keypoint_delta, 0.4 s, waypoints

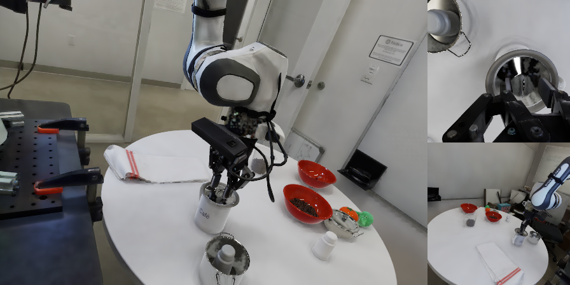R 123 363 520, 0 100 0, -66 0 75, 41. Camera 476, 12 42 90, 96 -28 0

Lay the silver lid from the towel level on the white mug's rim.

R501497499497499505502499497
